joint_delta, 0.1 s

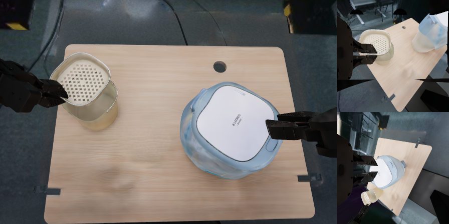R joints -135 -88 114 -129 13 -66 70, 319 -244 340, 35 22 -91, -39 92 7, 24. L joints -47 70 -49 -106 -4 -10 -69, 442 242 188, 20 -39 -90, -74 55 -40, 7. Camera 162 4 838, 34 -6 -94, -2 -100 5

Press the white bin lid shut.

R498501498505498494502499 L500500500500500500500493
